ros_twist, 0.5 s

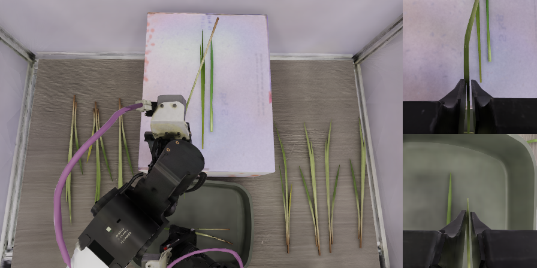R 188 66 67, 37 71 -61, 88 -5 48, 5. L 403 21 313, 77 -15 -62, -5 -98 18, 6. Camera 298 -5 851, 21 -2 -98, -1 -100 2

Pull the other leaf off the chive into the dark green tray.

right_twist: {linear: {x: 0.000, y: 0.001, z: -0.001}, angular: {x: 0.01, y: -0.01, z: 0.01}}
right_gripper: {position: 0.002}
left_twist: {linear: {x: 0.100, y: -0.002, z: -0.079}, angular: {x: -0.23, y: 0.25, z: 0.18}}
left_gripper: {position: 0.002}
